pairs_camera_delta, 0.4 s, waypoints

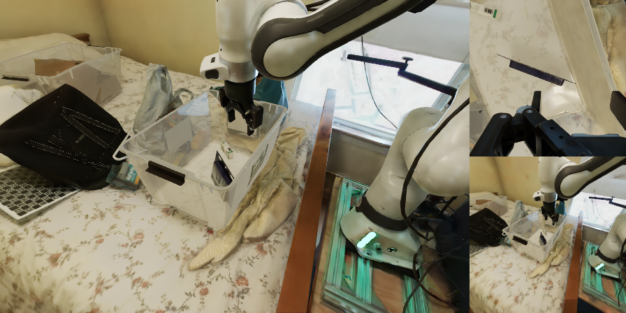R 18 -87 657, 4 63 77, 68 55 -49, 74. Camera 679, 7 -78 -62

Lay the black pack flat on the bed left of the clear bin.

position x=-23 y=-15 z=+24 rotation rx=-3.2 ry=-19.4 rz=-16.3 grip=-1
